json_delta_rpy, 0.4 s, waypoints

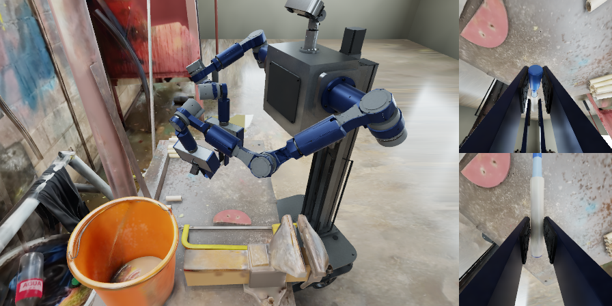R 297 -46 159, 1 0 -100, 58 -82 1, 17. L 381 10 156, -35 -25 -91, 58 -82 0, 17. Camera 582 817 820, -28 -78 -56, -94 34 0

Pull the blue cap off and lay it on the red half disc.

{"right": {"position": {"x": -1.8, "y": -0.7, "z": -2.0}, "rotation": {"roll": -0.1, "pitch": 0.2, "yaw": 0.0}, "grip": 0.00}, "left": {"position": {"x": -1.3, "y": 20.9, "z": 18.8}, "rotation": {"roll": 0.2, "pitch": 0.0, "yaw": 0.3}, "grip": 0.00}}
